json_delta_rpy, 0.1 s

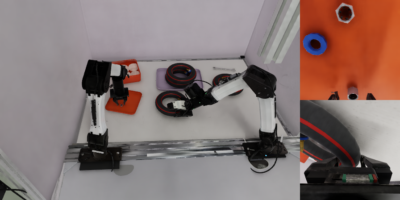R 242 10 30, 23 64 -74, -92 -11 -38, 43. L 331 318 26, 1 0 -100, 10 -99 0, 29. Camera -560 187 939, 71 -3 -71, -4 -100 0

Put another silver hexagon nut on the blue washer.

{"right": {"grip": 0.36}, "left": {"position": {"x": 0.2, "y": -0.1, "z": 0.5}, "grip": 0.31}}
